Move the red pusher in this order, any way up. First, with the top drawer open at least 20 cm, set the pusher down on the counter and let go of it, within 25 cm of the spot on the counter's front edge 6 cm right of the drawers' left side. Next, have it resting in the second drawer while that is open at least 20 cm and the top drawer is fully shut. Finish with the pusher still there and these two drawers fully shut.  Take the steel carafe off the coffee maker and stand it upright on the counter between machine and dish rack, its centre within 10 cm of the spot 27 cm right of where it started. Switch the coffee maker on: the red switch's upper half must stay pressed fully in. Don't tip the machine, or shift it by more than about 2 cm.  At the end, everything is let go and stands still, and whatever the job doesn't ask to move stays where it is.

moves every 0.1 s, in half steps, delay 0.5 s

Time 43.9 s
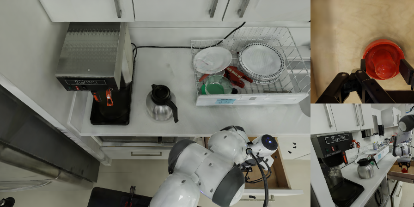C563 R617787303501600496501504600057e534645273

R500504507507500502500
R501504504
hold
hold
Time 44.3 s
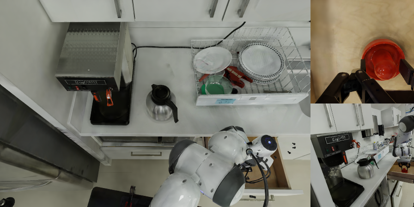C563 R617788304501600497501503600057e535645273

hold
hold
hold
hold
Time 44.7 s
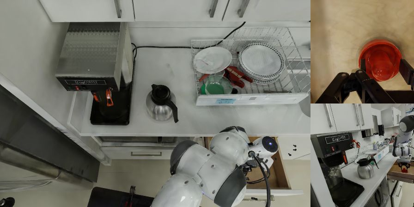C563 R617788305500600500502500600057e536646272

hold
hold
R499498498500500500460
R499498498500500500460
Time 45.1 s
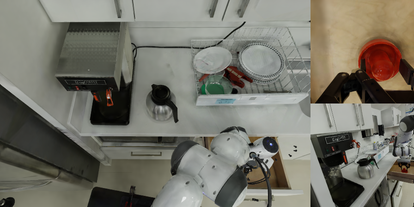C563 R617788305500600500501500600057e536646272

R499498498500500500460
R499498498500500500460
R499498498500500500464
R499498498498500501467
R499480498498500501467
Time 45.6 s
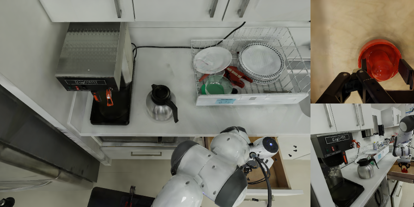C563 R617788305500600500501500600045e536646272

R499464498498500501467
R499418498
R496378498
R486344495
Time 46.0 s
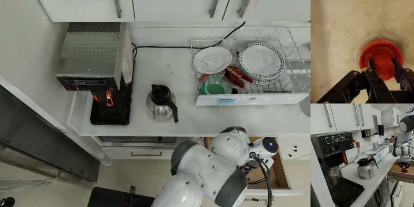C563 R617788305500600500501500600032e536645272

R477324490
R471320484496502505490
R467322480496504505490
R462338486495504506490
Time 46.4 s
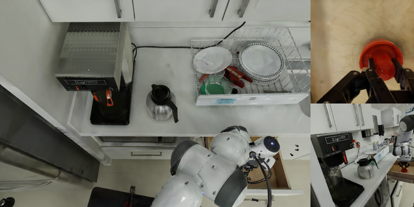C563 R620783306502600501501499600032e534642271

R456352495495504506490
R444386525495504506490
R436416551494504505490
R423450580494504505490
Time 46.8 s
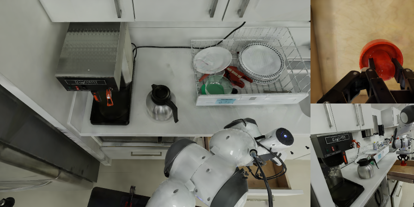C563 R621759308503600502499498600032e529629268

R418474601492504503490
R421486614491504502490
R425490621491504502490
R435496621490504500490
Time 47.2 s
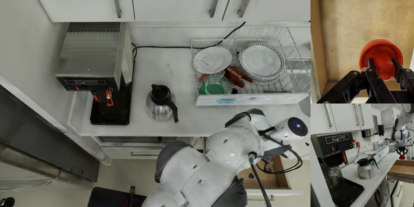C563 R617740313501600503500497600032e523619264

R443502618490504500490
R461526592492504499490
R478546567492504499490
R495562534492504499490
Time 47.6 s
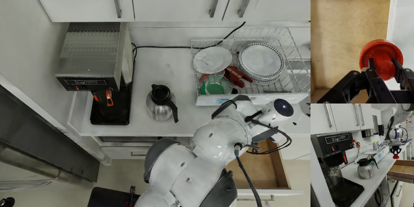C563 R604736330500600504500496600032e517618266

R508568514492504499490
R512556506493504498490
R514542505496506498490
R512524506497506500490
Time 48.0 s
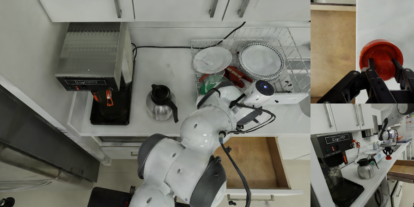C563 R594738347499600504499496600032e514623271

R510514507
R509504508
R508504507
R506504505
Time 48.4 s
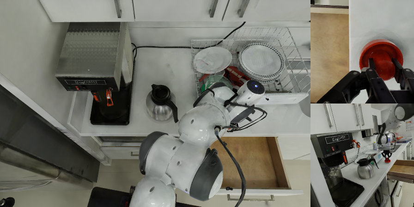C563 R594747348500600500499500600032e515628275

R505504504
R505504504
R505504504
R504504502
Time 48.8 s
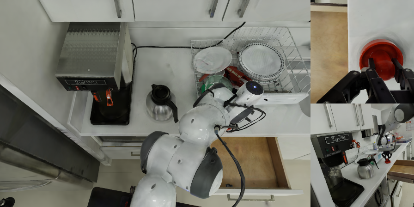C563 R594748348500600500499500600032e516630276

hold
R500504497
R498502497
R498502497
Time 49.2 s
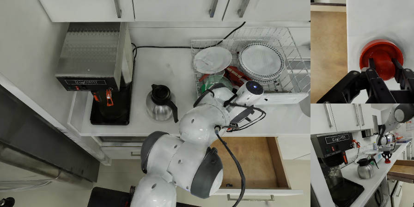C563 R595748349500600500500500600032e516630276

R496504495
R498504494
R498502494
R498502494499498498514
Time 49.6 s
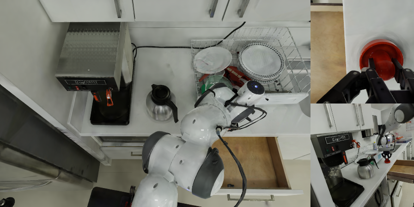C563 R595748350500600500502500600032e517631276

R498502494500500500513
R498466494500500500513
R498428494500500500513
R500392493502500499505
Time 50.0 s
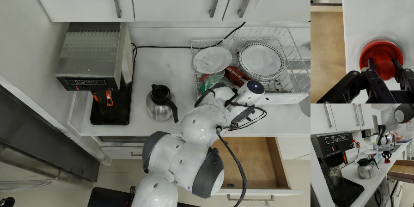C563 R595748350500600500502500600032e517631276

R500364493
R500386463510500500500
R498422434517500500500
R495460414518500501500
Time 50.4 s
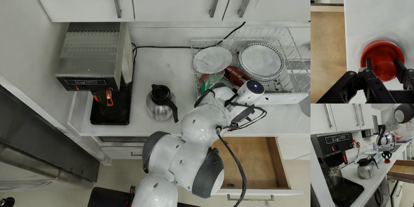C563 R595748349500600499501501600046e516629275

R494484402523498500500
R493494400526498501500
R490496400530498500500
R486490421526498501500
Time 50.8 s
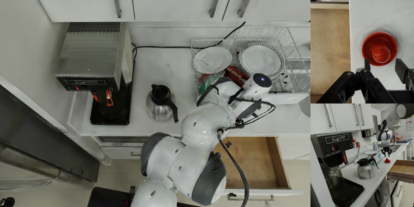C563 R597734347500600500502500600046e516623271

R484488422527498500500
R487486422529498498500
R490490413532498499500
R491486424526500498500
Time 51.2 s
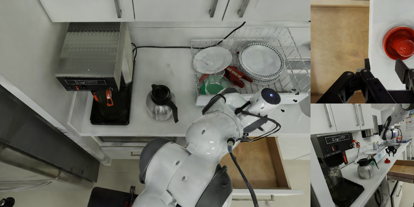C563 R600736333500600507502493600046e516616264

R493486420526500498500
R495486419526500495500
R494490412528500494500
R497488422524500495500
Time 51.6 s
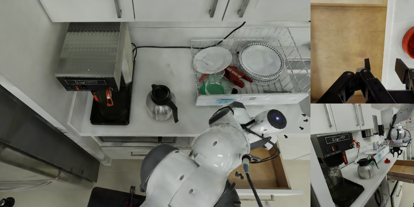C563 R600739321499599516502484599046e517610258

R498488417522500493500
R499488416522500493500
R501490407524500492500
R500488420520500493500
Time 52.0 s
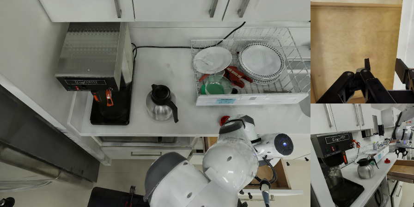C563 R600741310498597525502475597046e519607251

R502488416521500492500
R499490416521500492500
R499492408524502495500
R497490422521502494500
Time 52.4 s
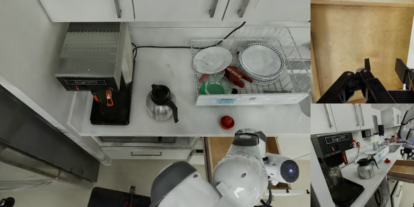C563 R601743298497594534502466594046e522605245

R497490420521502494500
R499490418522500493500
R497494410522500493500
R499492421518502494500
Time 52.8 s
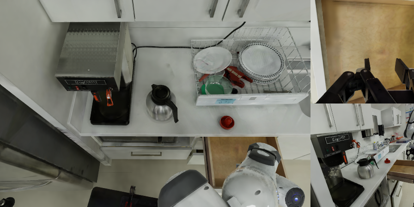C563 R603746286498591542502458591046e525604240

R503498418520502493500
R503504418522502493500
R504512412524502492500
R508532407525504494500
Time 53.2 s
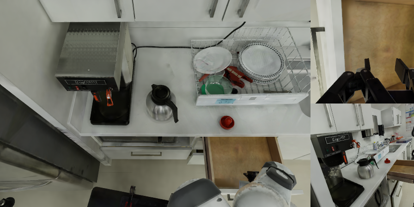C563 R603748275498587550502450587046e528604235

R510548410528504494500
R512552426525504494500
R518566441527504492500
R522578453527504492500
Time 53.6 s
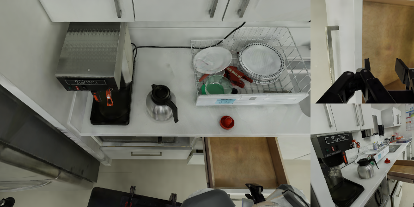C563 R604749263497581559501441581046e532605230

R522580463524504492500
R523590468524504492500
R525596474527504492500
R524586479524504492500
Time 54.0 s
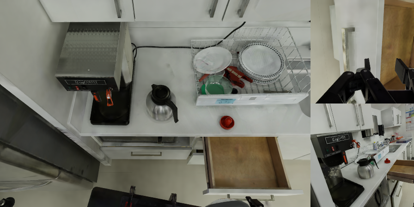C563 R603755252498572570502430572046e540611226

R527582500518504491500
R527576520513504490500
R526564548506502491500
R524556565501502492500
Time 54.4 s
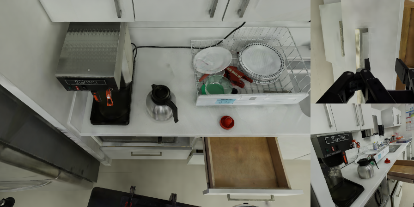C563 R603766248498561579503421561046e552622223

R522542576498502491500
R521532579494504492500
R519526566491504492500
R518518571490504493500
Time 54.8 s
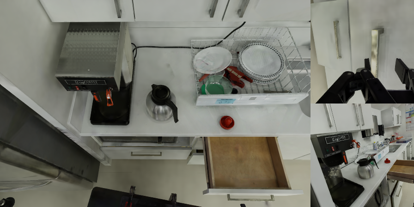C563 R603778250498552585503415552046e560634221

R517514580490504493500
R515514584490504493500
R515512586489504496500
R514512589489506496500
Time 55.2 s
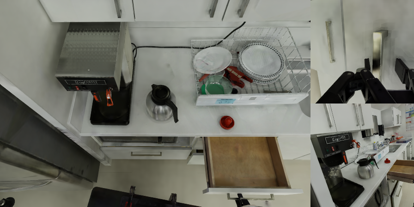C563 R604782263498549587502413549046e562639225

R515512586490506497500
R515512586490506497500
R515514586490506497500
R513514585490506497500
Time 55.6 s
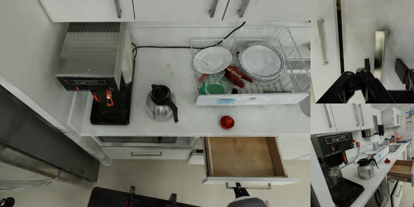C563 R605783276498549587501413549046e561640230

R515514586490506497500
R514514589489506498500
R513514588489506498500
R514514589489506496500
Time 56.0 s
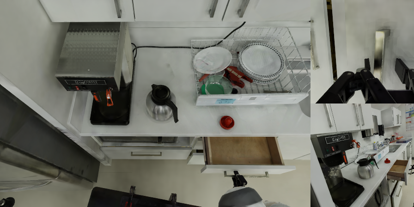C563 R605783291498549587500413549046e559641236

R514514589489506496500
R513514588490506497500
R513514588490506497500
R514514582490506497500
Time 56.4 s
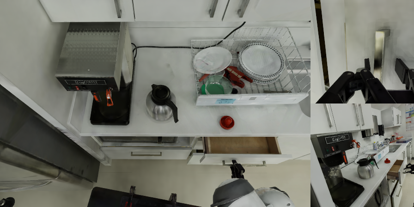C563 R605783305498549587501413549046e558643242

R515516564490506497500
R515516554490506497500
R517516542490506497500
R517516532489508496500
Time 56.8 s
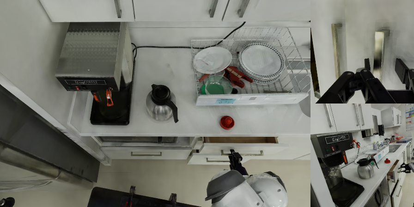C563 R605783320498549587501413549046e556645248

R517514520489508496500
R516514515489508496500
R514512512489508496500
R514512512490508497500
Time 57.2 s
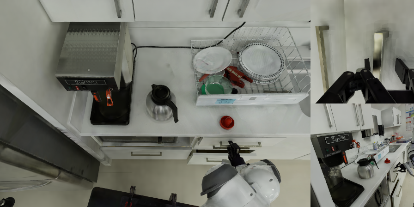C563 R605783330497549587500413549046e555648252

R514512515490508497500
R514512515490508497500
R515512516489506496500
R513510518490506497500
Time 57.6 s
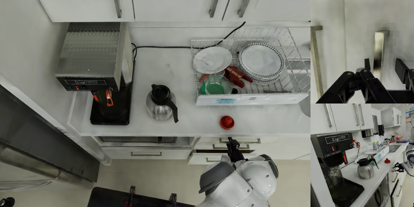C563 R606784334498549587500413549046e554649254

R512510519492506496500
R509508518492506496500
R509508518492506496500
R509508518492506496500
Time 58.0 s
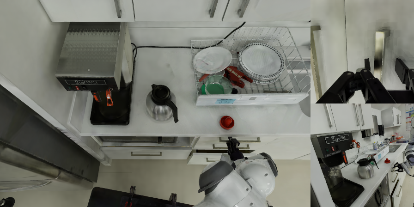C563 R606784335498550587501413550046e554650254

R509508518492506496500
R509508518492506496500
R509508518492506496500
R509508518492506496500
R509508518492506496500
R509508518492506496500
R509508518492506496500
R509508518492506496500
R509508518492506496500
R509502508492506496500
R508494497492506496500
R504478469492506496500
R504462442492506496500
R501446414492506496500
R499432391492506496500
R494454392494504495500
R489482401494502495500
R484544429495500496500
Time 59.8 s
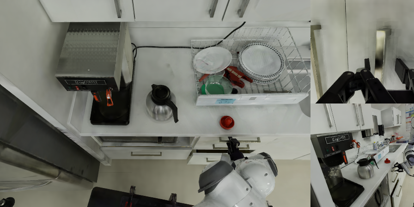C563 R606784335498550586501414550046e554648253

R485596454493498498500
R491636472494498495500
R501662482494500495500
R514670489495500494500
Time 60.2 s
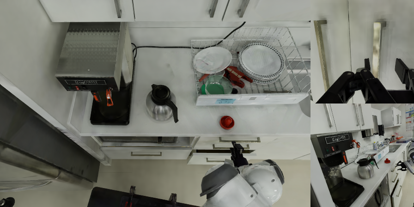C563 R608778324501551586502414551046e554644250

R524670495497502492500
R528644514496504491500
R531618532496504491500
R530586553496504491500
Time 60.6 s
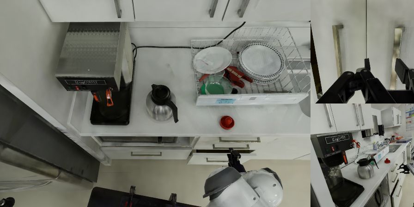C563 R604792319498552586503414552046e557652249

R528566567494502492500
R525552564492504493500
R524548555490504493500
R523544540488506494500
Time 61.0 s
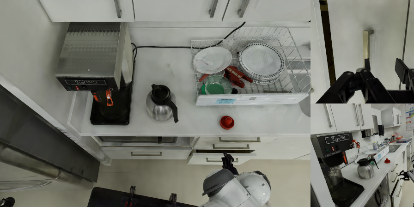C563 R604813320498551586503414551046e558670251

R522542529489506496500
R522534516489506496500
R522530509491506494500
R520524500491506494500
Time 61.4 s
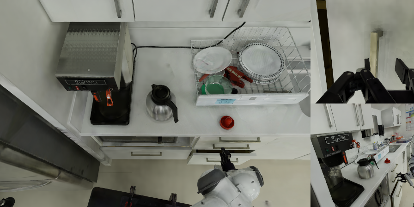C563 R604819330498549587501413549046e556682254

R518520497489506496500
R516516495489506496500
R515514494489506496500
R515512494489506496500
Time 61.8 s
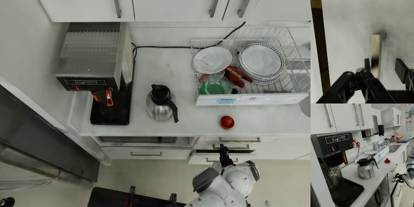C563 R605823335498549587501413549046e554687255

R514514492489506496500
R511510494490504497500
R505508496493502498500
R505504496
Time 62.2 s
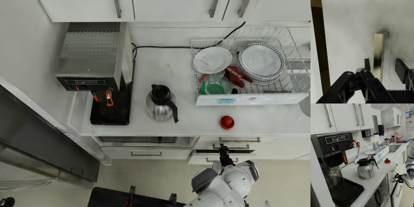C563 R605823335498549587501413549046e554689255

R502502496
R502500496
hold
hold
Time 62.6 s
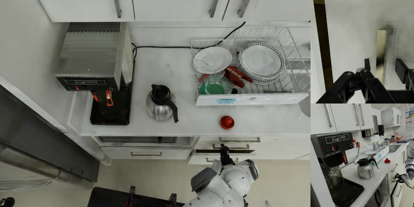C563 R607825335501552585501415552046e553689256

hold
hold
hold
R498498501500500500460
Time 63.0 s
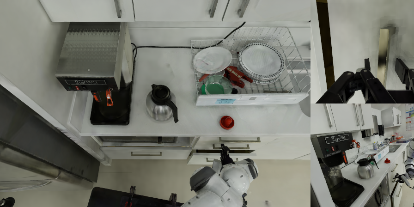C563 R607825335501553585501415553046e553689257

R498498501500500500460
R498498501500500500460
R499498498500500500466
R499498498500500500476
R499498498500500500483
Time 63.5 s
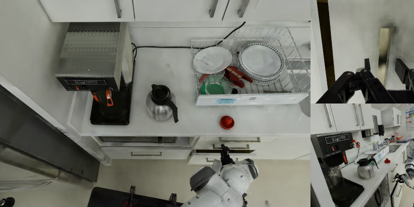C563 R607825335501553585501415553043e553689257

R500498493500500500483
R499498486500500500483
R499498458
R497498430
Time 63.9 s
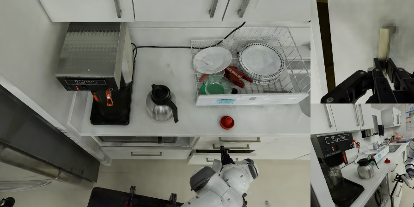C563 R607825335501553585501415553017e553688257

R497498390
R497498355
R497498332
R496498321
R496500318
R496500321
R497500325
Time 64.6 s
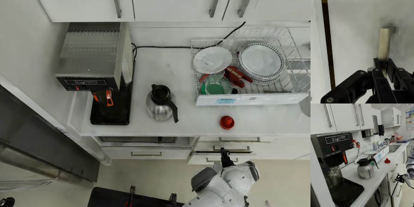C563 R607825328500553585501415553017e555686254

R497500330
R497500332
R498500334
R497500350
